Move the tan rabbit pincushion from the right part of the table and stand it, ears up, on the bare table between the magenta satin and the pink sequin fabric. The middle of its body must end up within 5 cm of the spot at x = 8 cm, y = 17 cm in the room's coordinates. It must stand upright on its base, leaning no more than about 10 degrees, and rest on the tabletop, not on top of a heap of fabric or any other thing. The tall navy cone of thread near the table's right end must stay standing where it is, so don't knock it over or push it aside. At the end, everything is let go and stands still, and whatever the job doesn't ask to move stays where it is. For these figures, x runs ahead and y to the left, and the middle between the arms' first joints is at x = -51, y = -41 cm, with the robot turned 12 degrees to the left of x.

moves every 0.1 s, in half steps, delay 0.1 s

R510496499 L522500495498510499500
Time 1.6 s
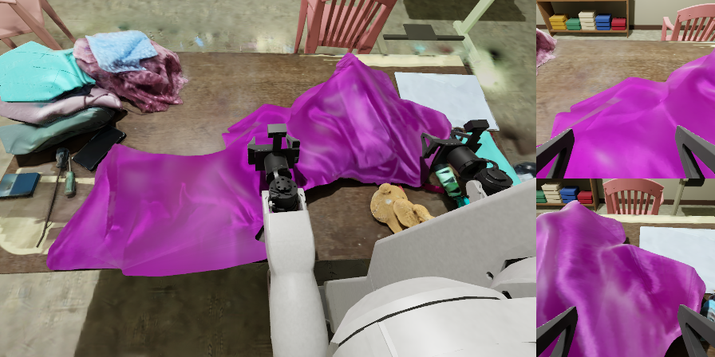C566 R637652357493537592600500508089e644640198 L511649348489535593599501511089e533641190

R514494500499502502500 L541500488496522500500
R527488498 L566500483492536502500
R530484498499504502500 L567504477490544505500
R542480498500506500500 L567504477490550505500
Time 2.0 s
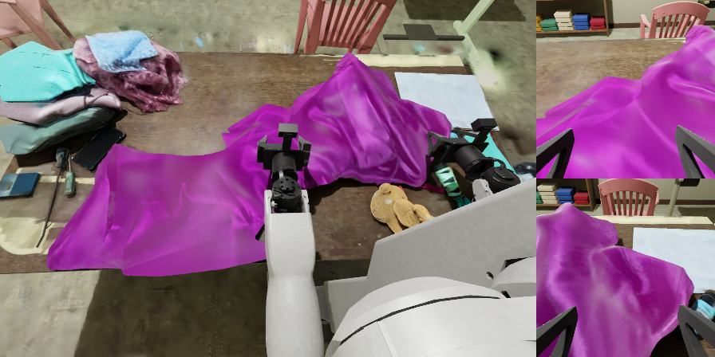C566 R642650357495537593600500505089e645640198 L522648346507537593600500493090e527640188

R523488498e517498499 L540504483492534505500
R528488497499504502500e519498500 L540502485492534505500
R517494496 L533502490493526503500
R534484498500506500500 L549498486492538505500
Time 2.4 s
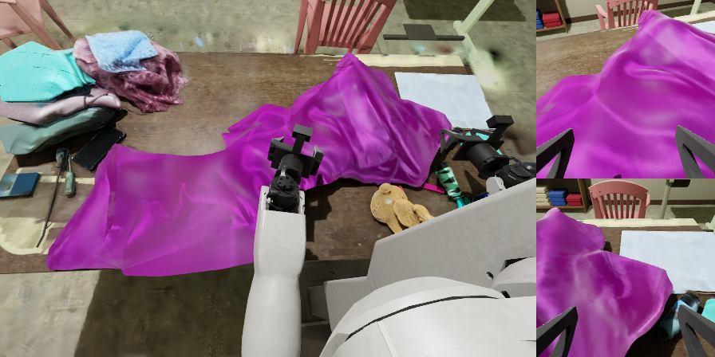C566 R650647357499537593600500501089e648640199 L534648343531542585594500466090e511638188

R552478497499510502500 L556500484492550509500
R563470498499512502500 L570500481491564511500
R565468499500512500500 L566498483490566512500e367478588
R552472500500510500500 L563500483491568513500e371476607
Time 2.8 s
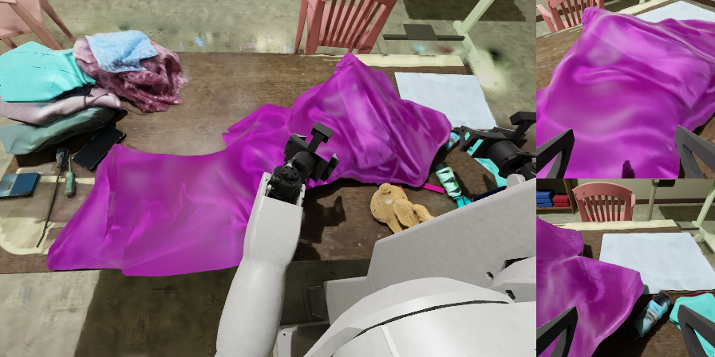C566 R662642356506538592600499494089e649640199 L547647339556547569578500437090e494636196

R547474501501508503500 L565500485493570515500e381474623
R538478503501506503500e517502511 L562500485494572517500e396474635
R534482503e518502509 L562500485494572517500e415474647
R522488502500502500500 L560498488496570517500e435478641
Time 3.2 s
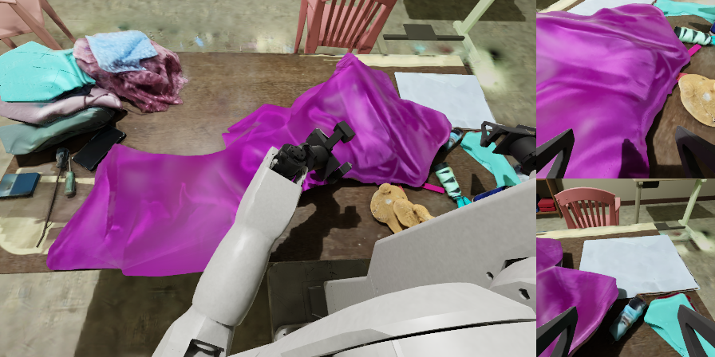C566 R673637356512538592599499487089e650641201 L561647334575553540547499412090e477633214

R506494502 L546500491499558516500e452480623
R503494502 L543500492500558514500e464482622
R502498501e511500502 L534500496500548514500e475484605
L535500497501548513500e487488606
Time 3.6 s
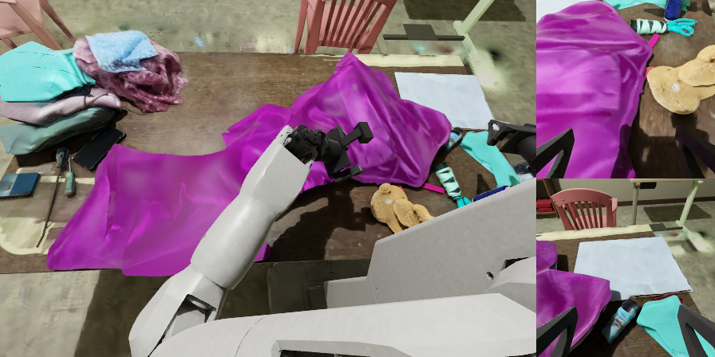C566 R676636356513537592599499486089e652641201 L570647331580558515518500402090e471631231

L529500500502540511500e495490589
R494502501 L533500500502540511500e505494589
R494502501 L526498505503532509500
R497502501 L531498503505534508500
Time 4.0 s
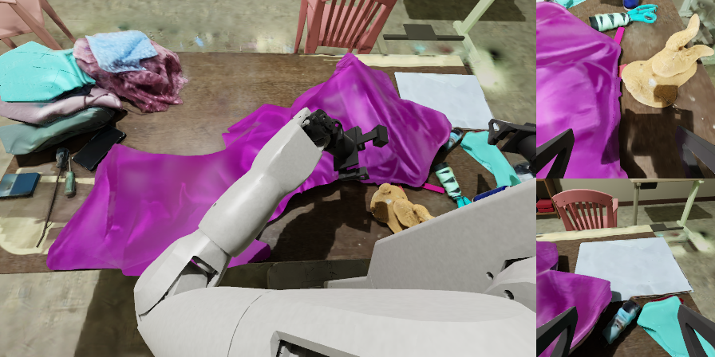C566 R676635356513537592599499487089e653641202 L577648328577564492490500401090e470630247

L531498501504528505500
L545500496505538508500
Re513498499 L558504487505550510500
Re516496498 L574508485507562512500e558492621
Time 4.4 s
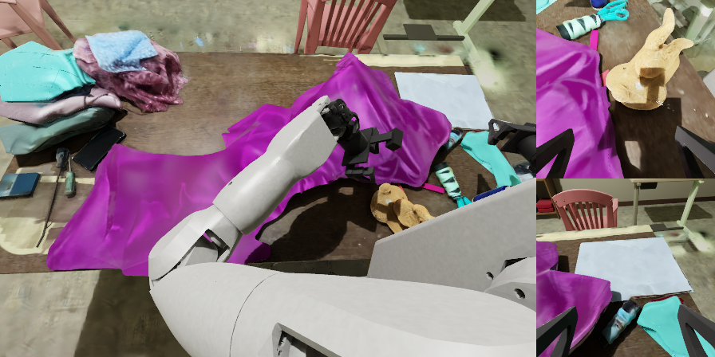C566 R676635356513537592599500486089e653641202 L584649324569568474465500406090e474629260

L584506485509564508500e565486625
L583510482511564509500e569480625
L575520479512560510500e566476612
L572524477511554509500e564476600
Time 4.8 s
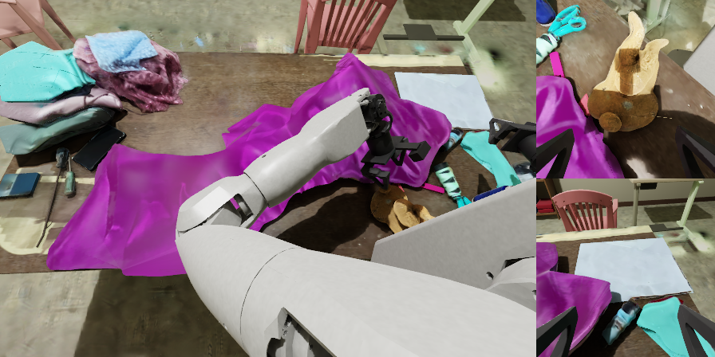C566 R676635356513537592599499487089e655640202 L597652319552572454433500425090e484627278

L554526482508540505500e547476578
L535524489508528503500
L513510501504512500500
L498506506e498492511
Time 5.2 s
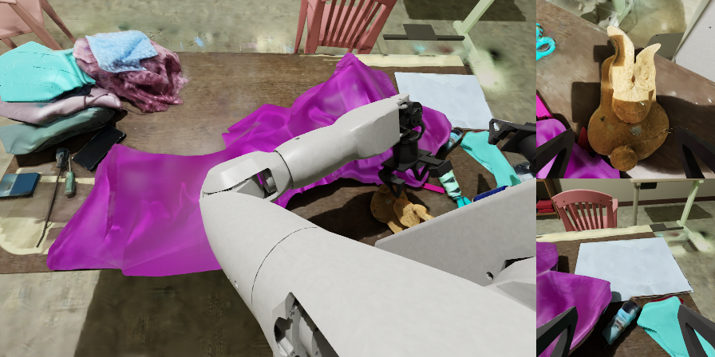C566 R676635356513537592599500486089e655640201 L608656313536576446416502446090e493624291

L495506504e493492507
L494504506
L493504507
L494504506
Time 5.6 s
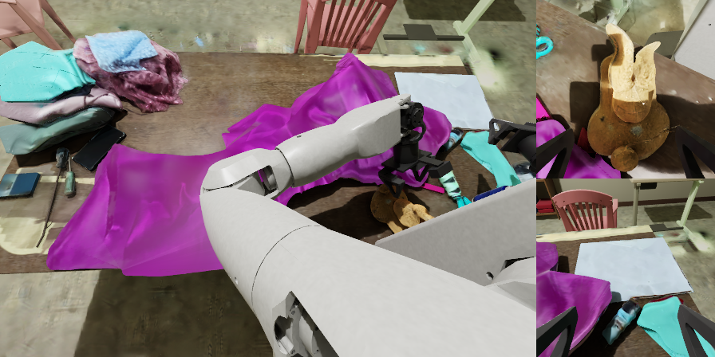C566 R676635356513537592599500486089e655640201 L608657313535576446415501447090e493623292

L495504504
L498502503
hold
hold
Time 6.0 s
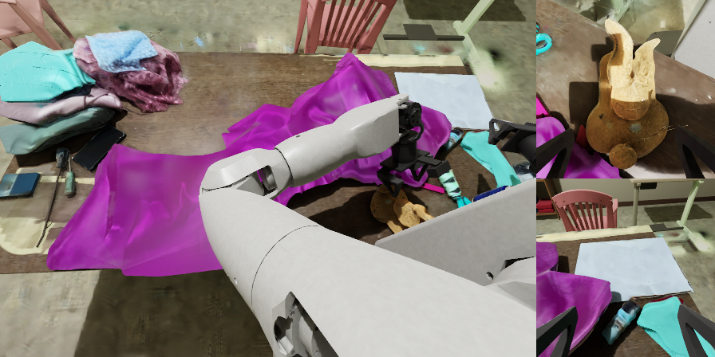C566 R676635356513537592599500486089e655640201 L607657314535576446416501446090e492623292

hold
L502514489
L504528479
L508542465e491496499
L510552454498500503500e491496499
L508546462
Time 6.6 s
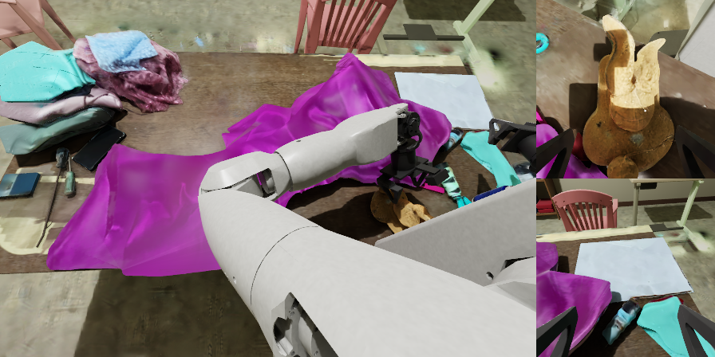C566 R676635356513537592599500486089e655640201 L609664309536576446416502446090e492624291

L513532480
L515530481502500501487
L515530474500502500487
L513524475498502499486e506502502
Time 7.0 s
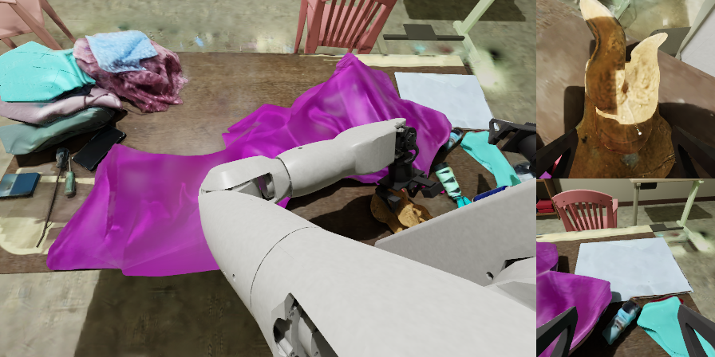C566 R676635356513537592599500486089e655640201 L610671305535577447416501445075e492624289

L514516483498500499492e506498506
L506506494
L505496503
L504494500
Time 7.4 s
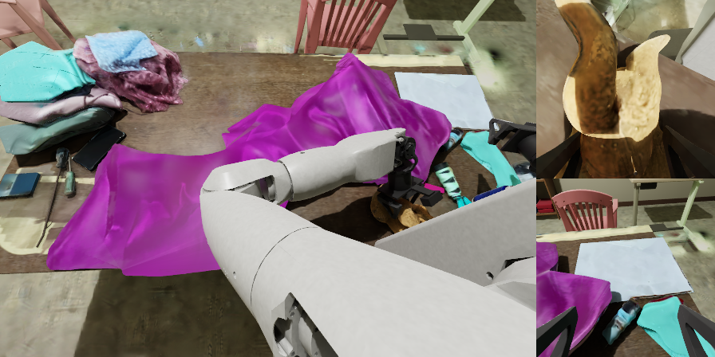C566 R676635356513537592599500486089e655640201 L611674302535577446416500446067e492625289

L506496499
L506498499
L506498499
L504496498
hold
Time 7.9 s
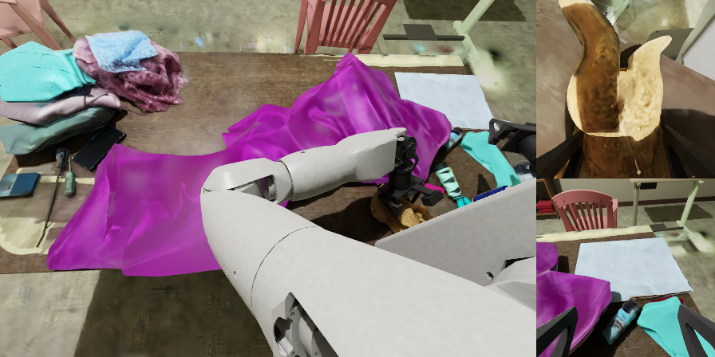C566 R676635356513537592599500486089e655640201 L611674302535577446416500446067e492625289

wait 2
L500500500500500500495
L500500500500500500495
L500500500500500500491
L500500500500500500491
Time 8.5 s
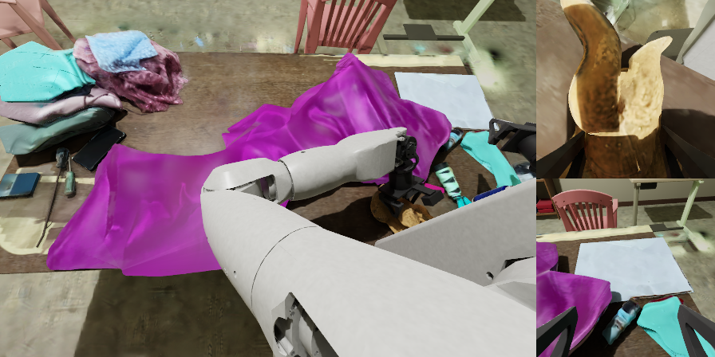C566 R676635356513537592599500486089e655640201 L611674302535577446416501446061e492625289

L500500500500500500491
L500500500500500500491
L500500500500500500491
L500500500500500500491
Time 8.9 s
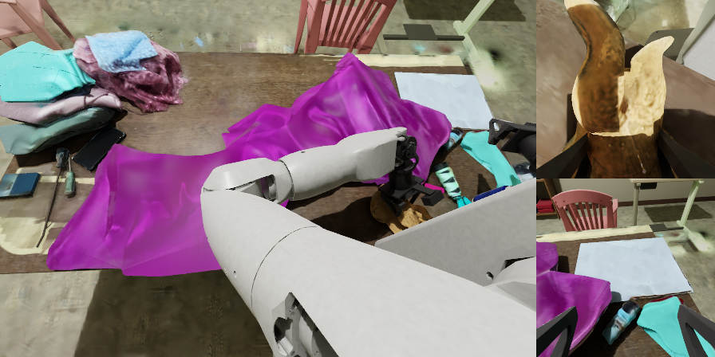C566 R676635356513537592599500486089e655640201 L611674302535577446416501446050e492625289

L500500500500500500495
L500502500500500500495
L497486501500500500495
L496470502500500500506
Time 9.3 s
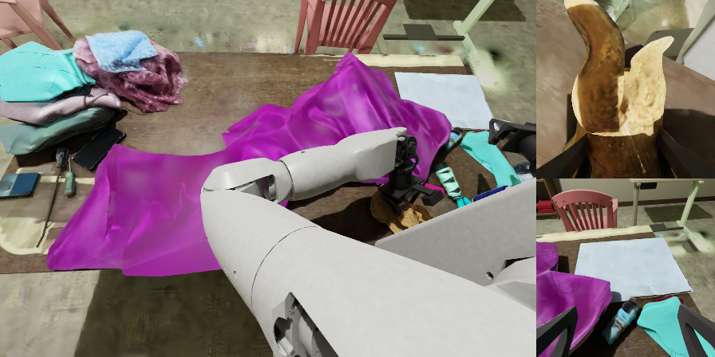C566 R676635356513537592599500486089e655640201 L611674302535577446416501446049e492624290

L494444506
L489426510
L475410520502494501500
L464404527502486501500e451456521
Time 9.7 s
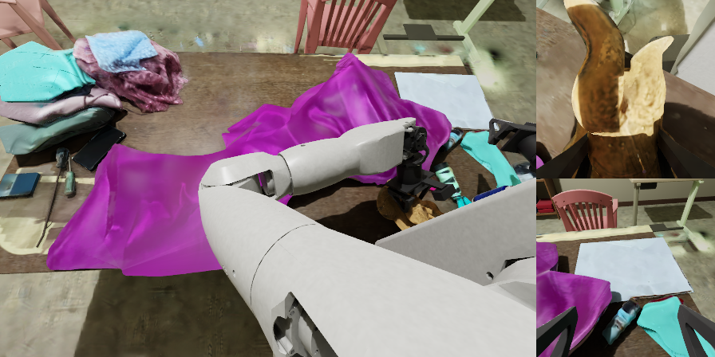C566 R676635356513537592599500486089e655640201 L611662303536576446416501445049e490622292

L436408540502478501500e426448507
L412418555502474501500
L391450570501468503500
L382478569500466504500
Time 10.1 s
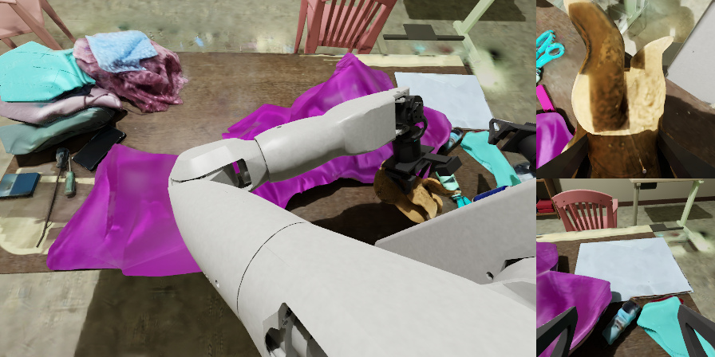C566 R676635356513537592599500486089e655640201 L600643311544576452425502434049e478613292

L377500569500464504500
L378512564499462502500
L378514564499462502500
L375514565498460503500
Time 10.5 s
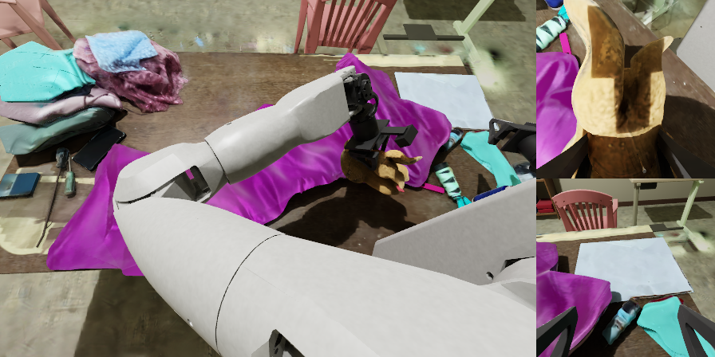C566 R676635356513537592599500486089e655640201 L578641326554576465444502417049e461606282

L376514567498458503500
L378512567499458502500
L377512566499458502500
L377512566496458502500
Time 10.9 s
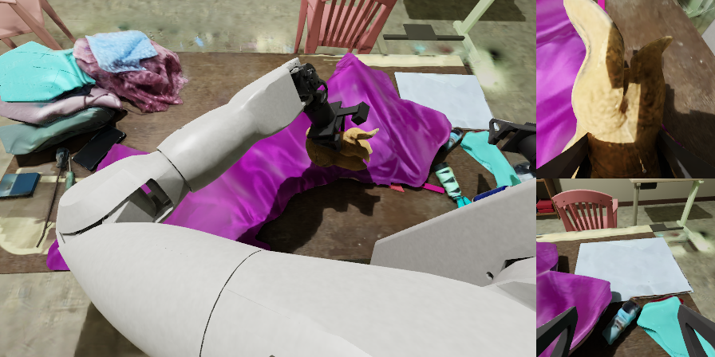C566 R676635356513537592599500486089e655640201 L556642341562576482470502405049e449599270

L375512565496458502500e469480449
L377512566499458502500e475484453
L382516562499458502500
L381520556496460502500
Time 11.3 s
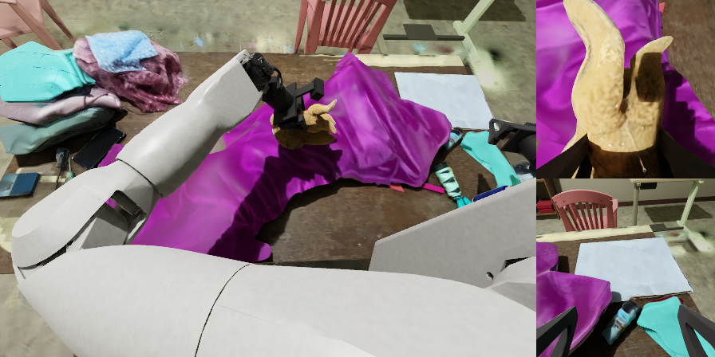C566 R676635356513537592599500486089e655640201 L530643357565576503503502400049e442594261

L380516561496460502500
L377510569499460502500
L379510570499462502500
L381512566499462502500
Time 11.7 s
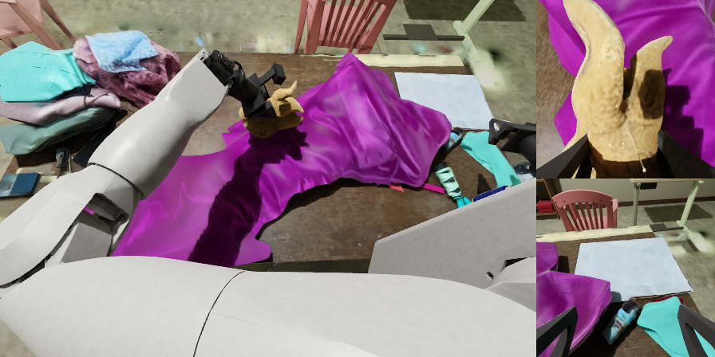C566 R676635356513537592599500486089e655640201 L510645370562576518527501404049e440592258

L382520565499464502500e509514501
L384522566500468500500e513522509
L391534563498470499500
L408544558498474499500
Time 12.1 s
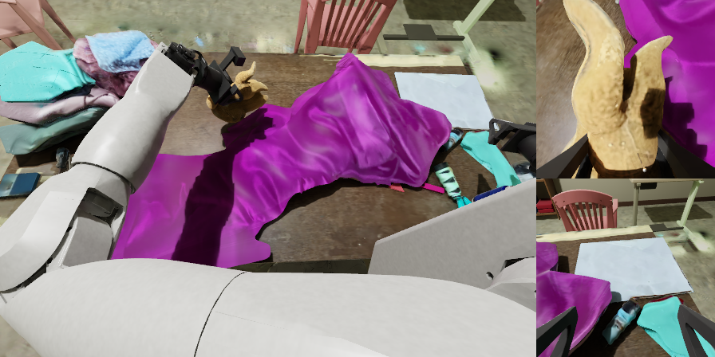C566 R676635356513537592599500486089e655640201 L484647384555576533550501414049e441593259

L420544553500480500500
L426542552500484500500
L437544545500492500500
L447550537
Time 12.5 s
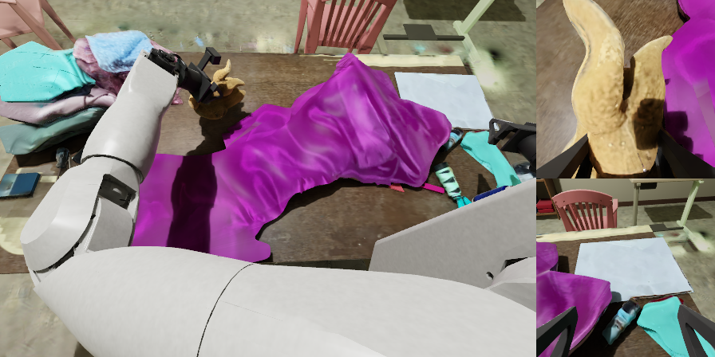C566 R676635356513537592599500486089e655640201 L468657394550577540562501421049e445597265

L472554525
L487554516
L498548506
L503542502
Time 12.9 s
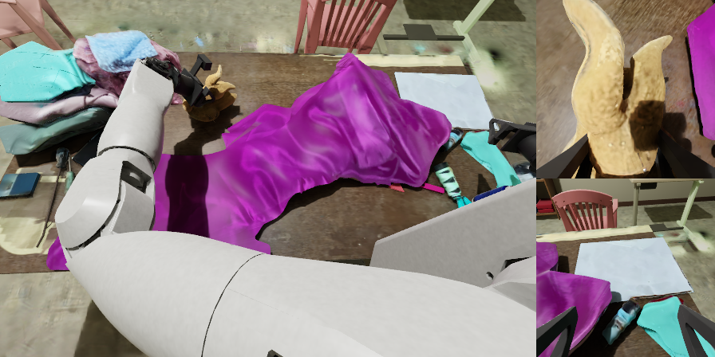C566 R676635356513537592599500486089e655640201 L461667398550577540562501422049e451601272

L502530501
L500522500
L498512499
L498506499
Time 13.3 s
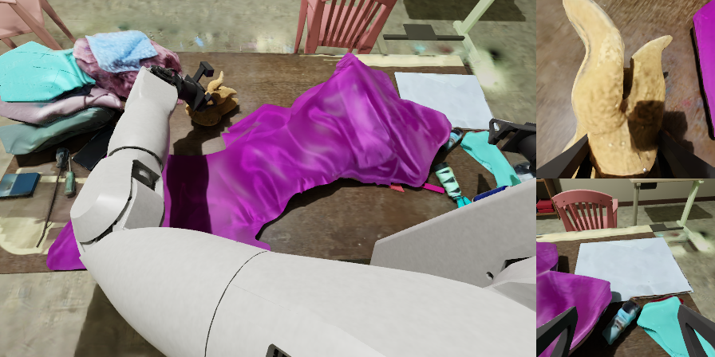C566 R676635356513537592599500486089e655640201 L462673399550577540562500422049e453603273

hold
hold
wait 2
L500500500500500500533
L500500500500500500533
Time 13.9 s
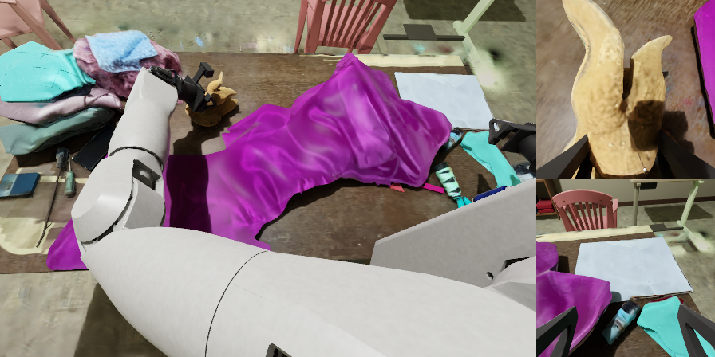C566 R676635356513537592599500486089e655640201 L462673399550577540562500421055e453603273

L500500500500500500521
hold
hold
hold
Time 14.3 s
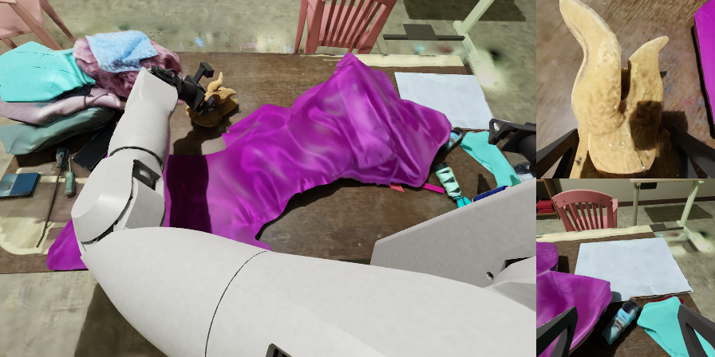C566 R676635356513537592599500486089e655640201 L462673399550577540562500421081e453603273

hold
L494488494
L486478489
L474462478
L458448473
L445436467
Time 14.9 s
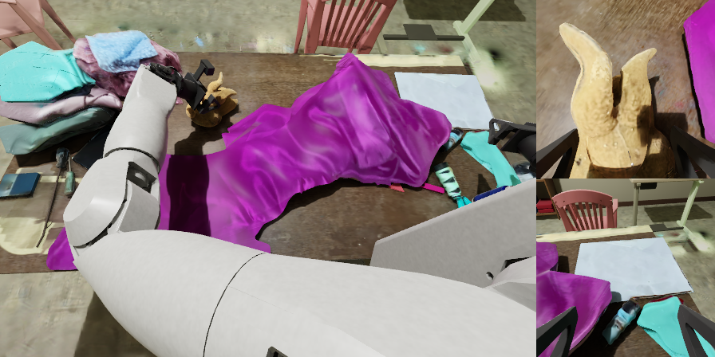C566 R676635356513537592599500486089e655640201 L462668397552576540560501420081e451601271

L446428465
L458434466
L463444472
L472460477
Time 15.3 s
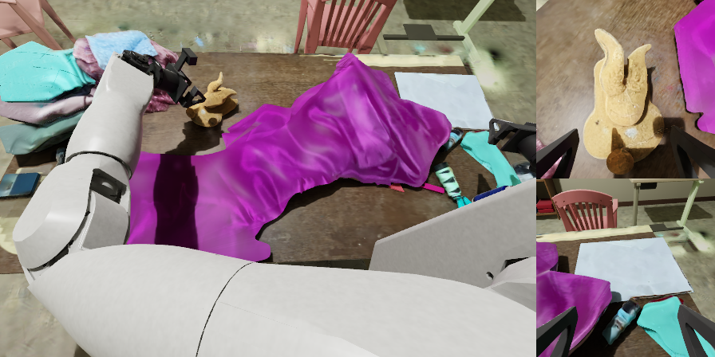C566 R676635356513537592599500486089e655640201 L453655392551576541561501421081e444594265

L481470481
L489486488
L494496494
L496500495
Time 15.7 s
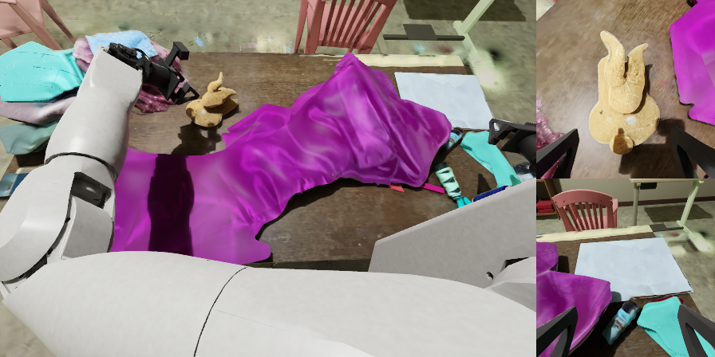C566 R676635356513537592599500486089e655640201 L450650390550576540561502421081e441591262

L499502494
L498502496
L498502496
hold
hold
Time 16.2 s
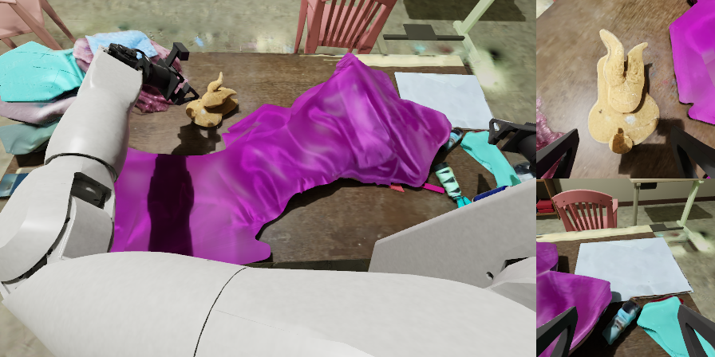C566 R676635356513537592599500486089e655640201 L450650389550576540561501421081e441591262

hold
hold
hold
hold
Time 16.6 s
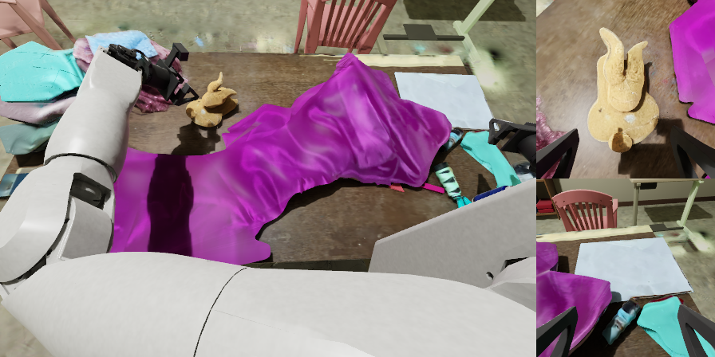C566 R676635356513537592599500486089e655640201 L450650389550577540562501421081e441591261

hold
hold
hold
hold
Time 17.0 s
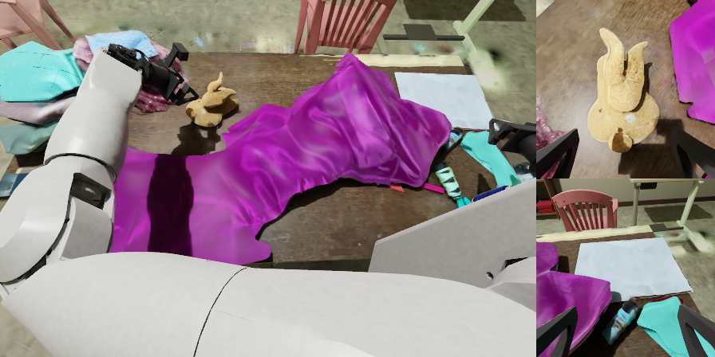C566 R676635356513537592599500486089e655640201 L450650389550577540562501421081e441591261

hold
hold
hold
hold
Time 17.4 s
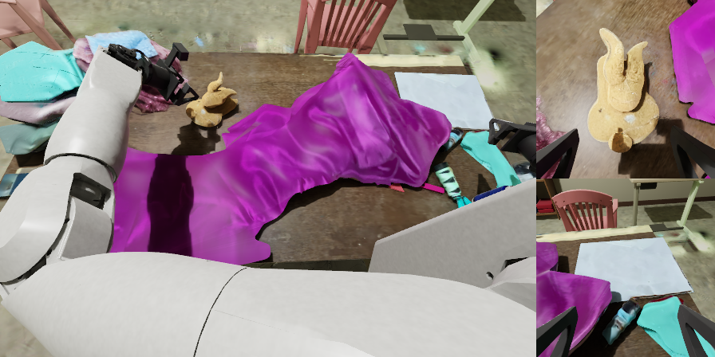C566 R676635356513537592599500486089e655640201 L450650389550577540561501421081e441591261

done
